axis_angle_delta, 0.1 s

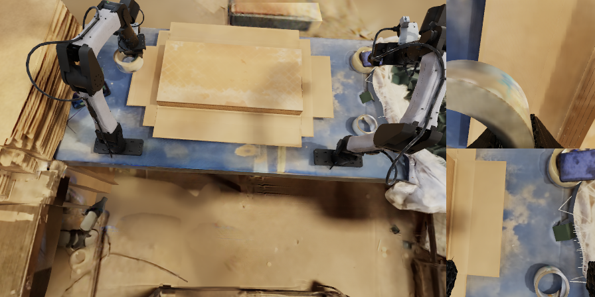R 272 -502 286, 47 2 -88, 2 -100 -1, 94. L 368 398 101, 8 1 -100, 20 -98 1, 21. Camera -285 22 996, 29 0 -96, 5 -100 1

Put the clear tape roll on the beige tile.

right position: 0.0 0.0 0.0
left position: -2.2 -6.7 1.2; rotation: 0.26 -0.50 -0.83 2.6; gripper: 0.0
